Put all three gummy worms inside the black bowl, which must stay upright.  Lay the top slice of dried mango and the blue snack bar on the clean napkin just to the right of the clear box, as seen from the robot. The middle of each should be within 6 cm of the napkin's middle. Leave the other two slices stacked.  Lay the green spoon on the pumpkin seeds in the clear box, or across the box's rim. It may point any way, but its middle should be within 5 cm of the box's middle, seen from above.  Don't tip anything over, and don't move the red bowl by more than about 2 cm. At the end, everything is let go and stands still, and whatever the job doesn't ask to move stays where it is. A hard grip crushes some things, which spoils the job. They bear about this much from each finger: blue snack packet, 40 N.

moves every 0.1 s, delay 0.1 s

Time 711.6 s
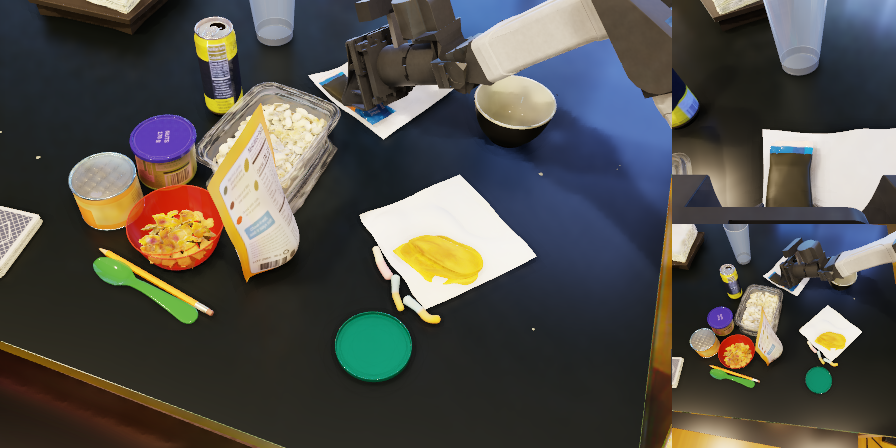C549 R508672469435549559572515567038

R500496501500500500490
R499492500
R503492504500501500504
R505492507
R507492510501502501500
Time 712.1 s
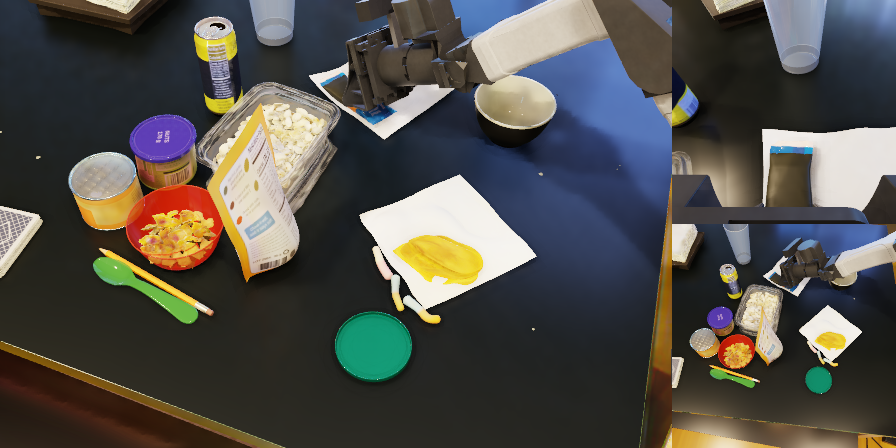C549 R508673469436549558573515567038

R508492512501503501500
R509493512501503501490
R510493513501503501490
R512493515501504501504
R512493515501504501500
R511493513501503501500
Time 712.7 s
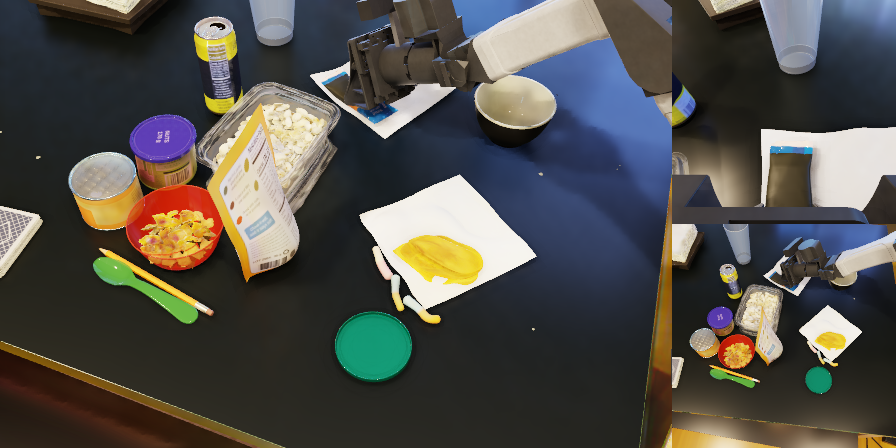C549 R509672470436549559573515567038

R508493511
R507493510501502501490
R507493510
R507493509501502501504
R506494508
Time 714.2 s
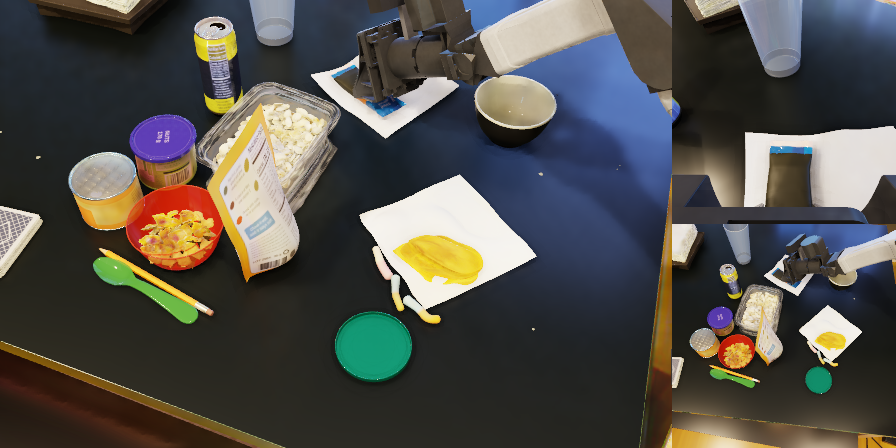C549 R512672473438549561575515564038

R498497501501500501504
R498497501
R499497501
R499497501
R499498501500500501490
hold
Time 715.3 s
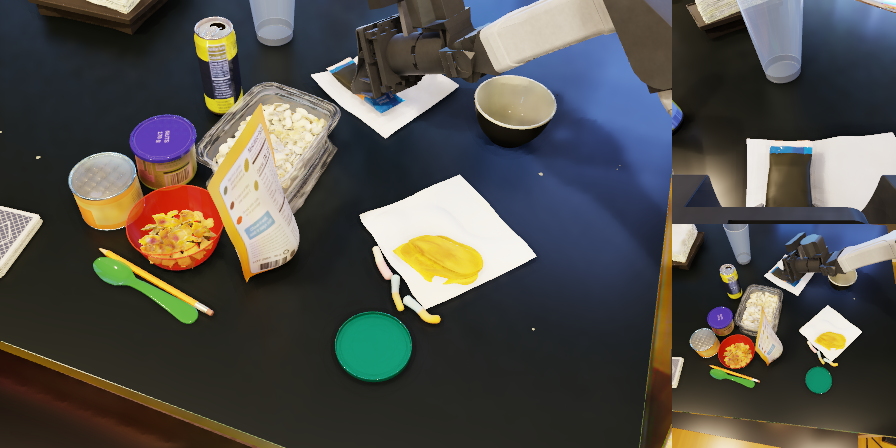C549 R512670473437548561575515565038

R501502499
R501505499
R501508499
R501511499499500500490
R501511499499500500504
R501512498
R502514497
R502514497
R502514497498500498490
R502514497
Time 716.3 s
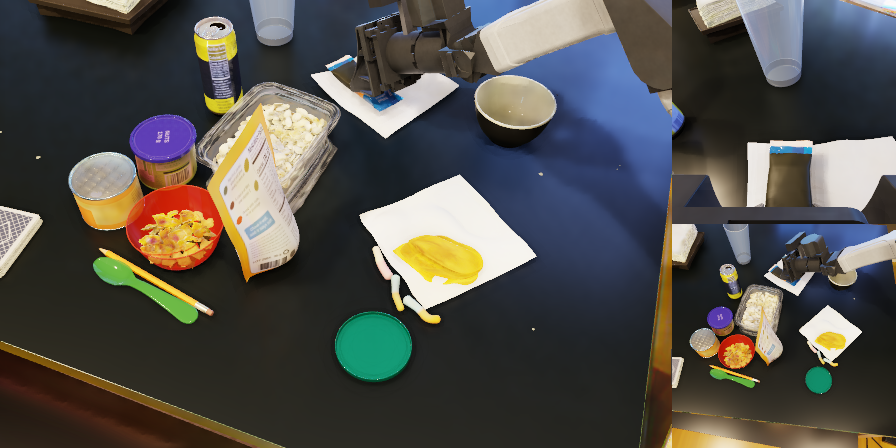C549 R511669474437547562575515565038

R502514497498500498504
R503514497
R503513497
R503513497
R503513497
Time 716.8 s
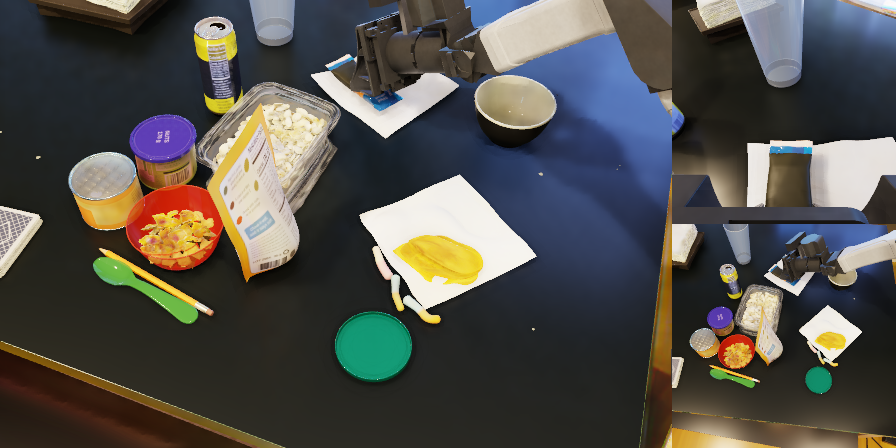C549 R511669474437547562575515565038

R502512497
R502509498
R502505498
R501502499
hold
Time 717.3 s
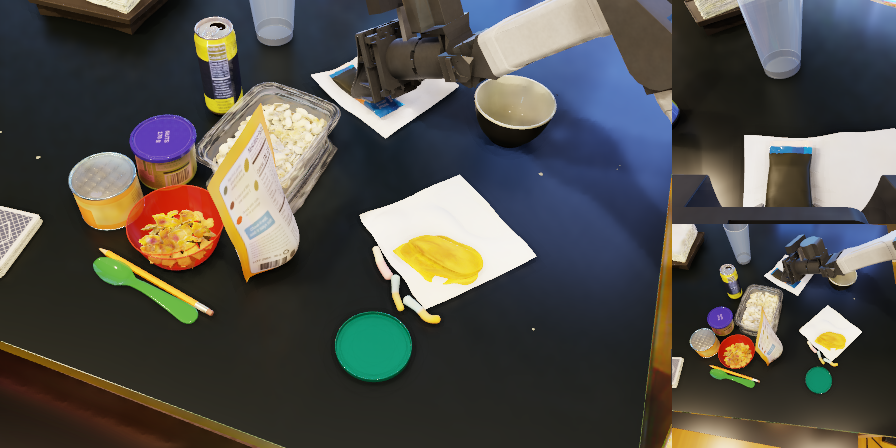C549 R512672473437548561575515565038

hold
R498501497500499500500
R496501494
R495501493500498500500
R493501492
R491501490
R489501488500497500500
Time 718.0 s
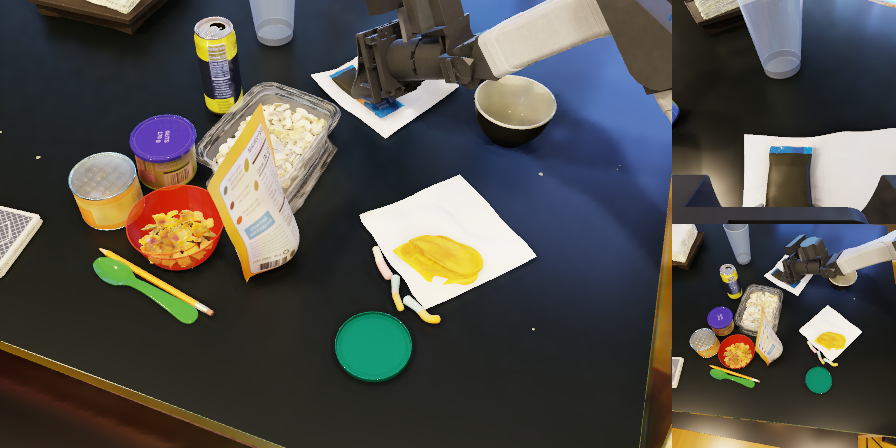C549 R512673473437548561575515565038

R490501488500497500500
R492501490
R495501493
R495501493
R495501493
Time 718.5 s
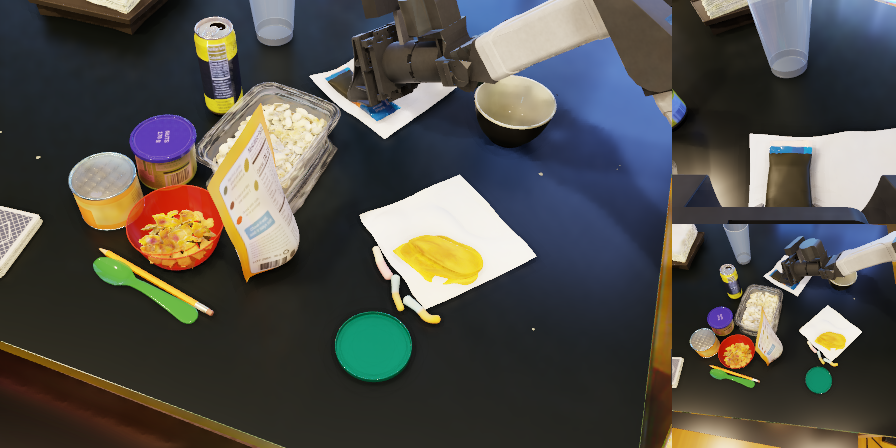C549 R510673472436548561574515566038

R495501494
R496500494
R497500495
R498500497
R499500498
hold
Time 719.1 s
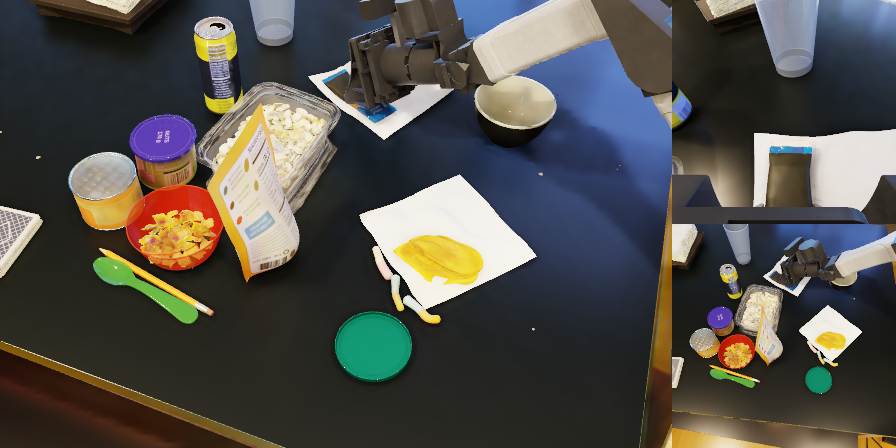C549 R509673471436548560573515566038

hold
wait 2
R497479504503500503514
R493459508506500506510
R497450497502499503505
R503442488499499500500
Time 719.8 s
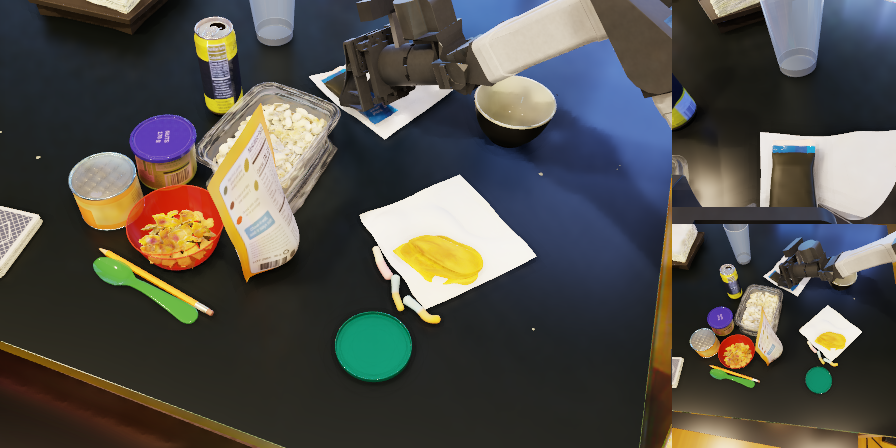C549 R509673469436549559573515567049

R503438480499499501500
R501440476500499503500
R504453471499499502500
R509467468497499499500
R512475467497500498500
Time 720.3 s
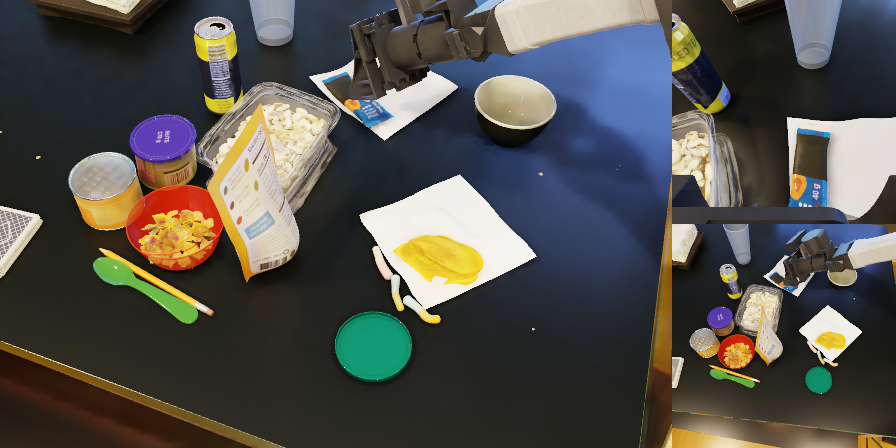C549 R511661456437558552571516568046

R512475468498500498500
R510473468498501498500
R509472470499501498500
R508474470499501499500
R508478469499501498500
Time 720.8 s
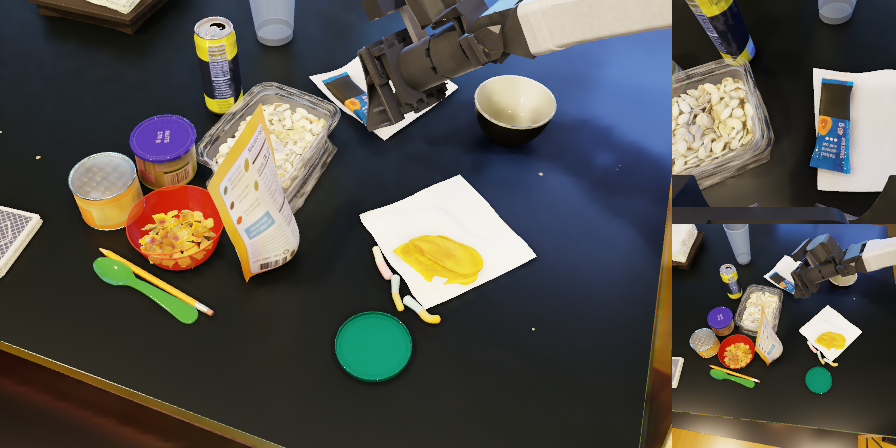C549 R516660438442569543570516569046

R506483468499501498500
R503486468499502498500
R502487468499502498500
R503487468500502498500
R504485469500503499500
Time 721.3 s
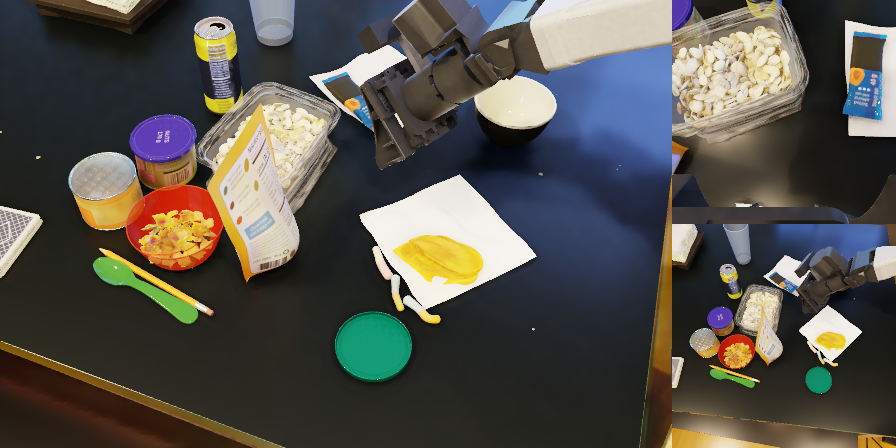C549 R519661420448578535569514571046

R504484469501503500500
R504484469501503501500
R504486469501503500500
R505487468500503500500
R504487468500503500500
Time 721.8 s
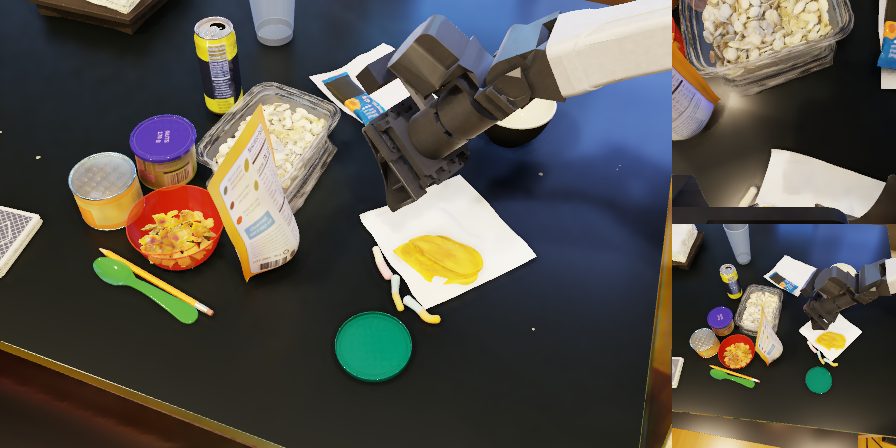C549 R521662403453583531568512572046

R504487468500503501500
R503487469501504501500
R503489468500504501500
R503491469500504501500
R500490482501504502500
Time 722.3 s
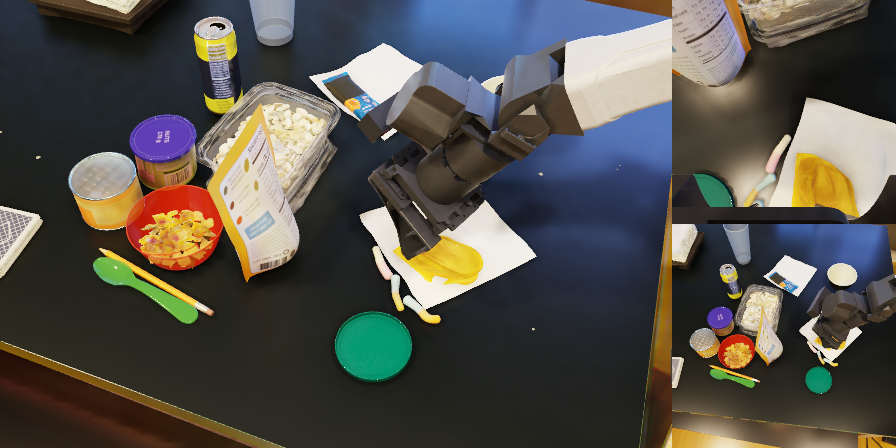C549 R525663385458587527567509574046

R499492485501504502500
R499493487501504502500
R499495484500503502500
R498494490500503502500
R498497495500503502500
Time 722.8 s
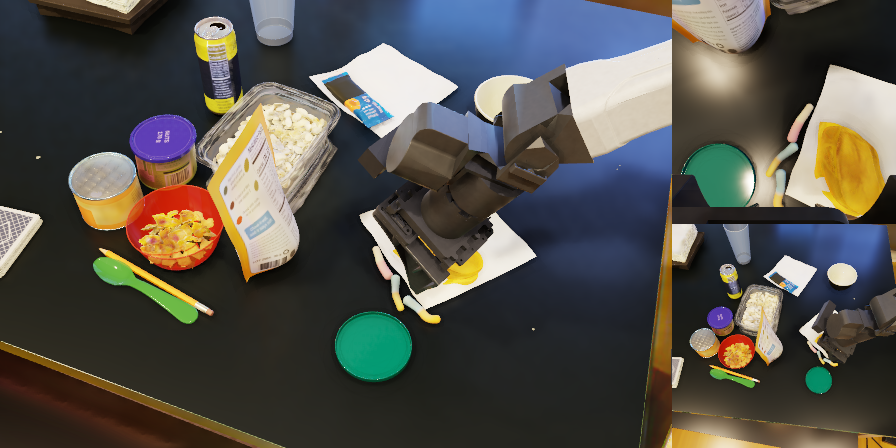C549 R526665375462589525567508574046

R497499498501503502500
R497502498
R496502499501502502500
R495502500501502502500
R494503500500502501500
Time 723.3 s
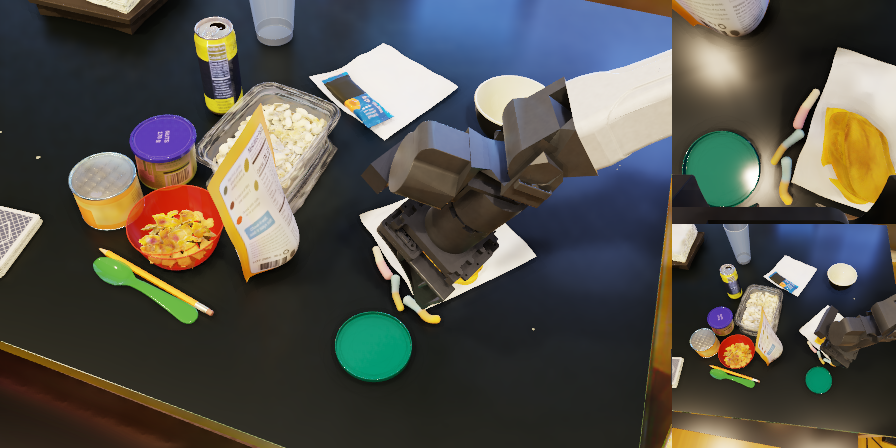C549 R528666372463590525567508573046

R494504499
R494505499
R494501501
R494500502
R494499504
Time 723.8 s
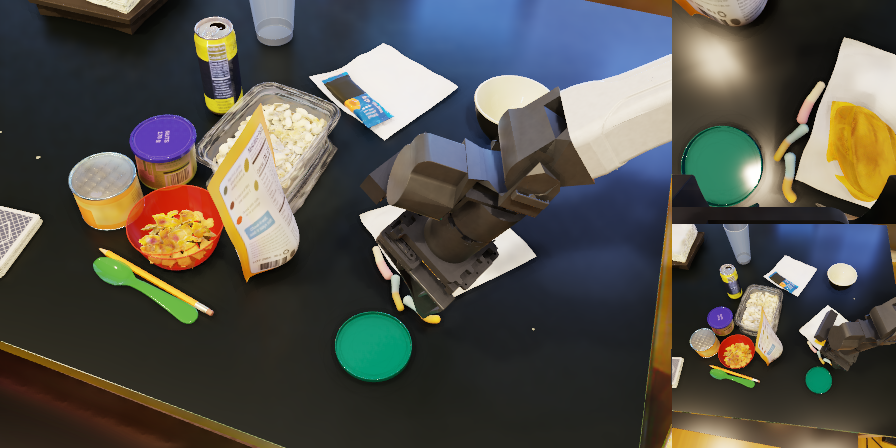C549 R528668370464590524568507573046

R493498504
R493498504
R493498504
R494498504
R496498503
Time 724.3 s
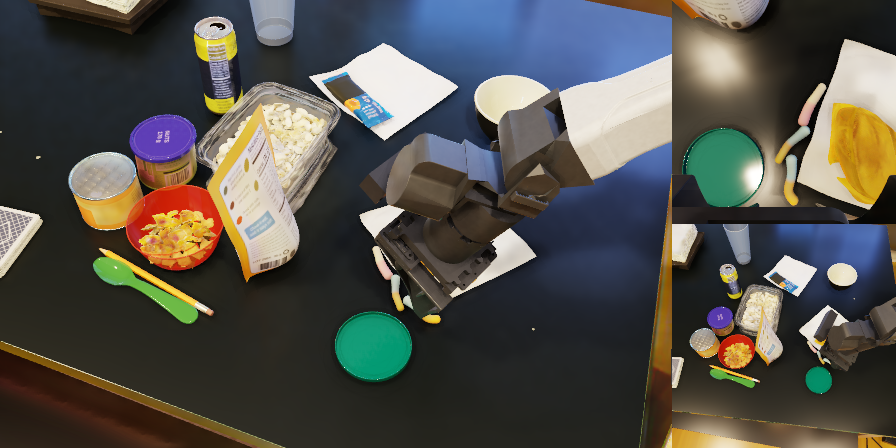C549 R527668370463590524568508573046

R497498503
R497497502
R497497502
R497497502
R497497501
R497498501
R497497501
R497497501
R497498500
